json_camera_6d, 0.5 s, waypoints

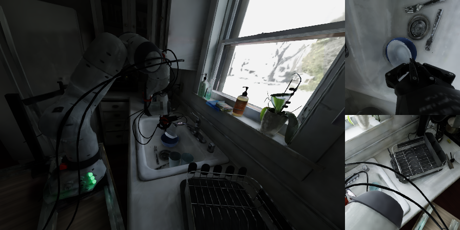R -64 137 991, 4 85 52, -91 24 -33, 3. Camera 528, 12 -90 -43
{"arm": {"position": [-0.064, 0.137, 0.991], "rotation": [0.405, 0.462, -0.789, -0.914, 0.239, -0.329], "gripper": 0.003}}

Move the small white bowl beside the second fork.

{"arm": {"position": [-0.083, 0.136, 0.932], "rotation": [0.819, 0.334, -0.466, -0.573, 0.510, -0.641], "gripper": 0.000}}
